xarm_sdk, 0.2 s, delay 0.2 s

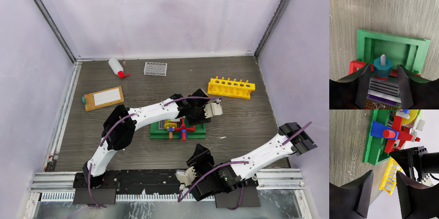R 96 -149 123, 75 43 -51, 44 26 86, 40. L 275 -159 86, 25 -49 -84, -97 -11 -23, 46. Camera -171 -29 950, 50 2 -87, -1 -100 -3
right.set_servo_cartesian([96.5, -149.2, 123.2, 120.8, 0.2, 119.9])
right.set_gripper_position(388)
left.set_servo_cartesian([275.4, -159.0, 85.7, -164.5, -29.9, -91.6])
left.set_gripper_position(442)

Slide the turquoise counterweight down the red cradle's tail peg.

right.set_servo_cartesian([96.7, -149.3, 123.2, 120.7, 0.1, 119.8])
right.set_gripper_position(393)
left.set_servo_cartesian([276.7, -162.5, 88.0, -163.7, -30.8, -92.6])
left.set_gripper_position(444)
